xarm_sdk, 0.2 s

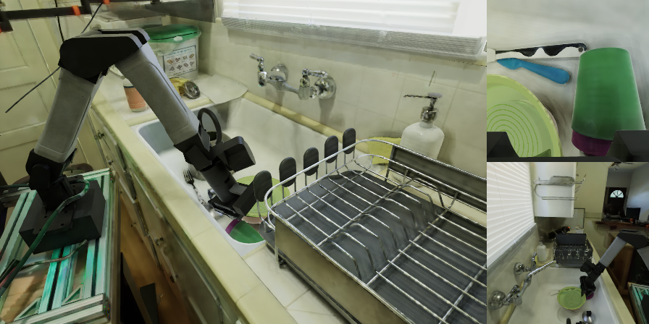R 398 -64 -112, 40 -9 -91, -81 -51 -30, 33. Camera 268 -619 419, 23 81 -54, 95 -31 -5
arm.set_servo_cartesian([398.3, -63.8, -111.9, -161.7, -15.9, -63.1])
arm.set_gripper_position(381)

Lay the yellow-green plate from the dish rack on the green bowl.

arm.set_servo_cartesian([395.3, -63.8, -106.9, -162.5, -15.8, -62.9])
arm.set_gripper_position(383)
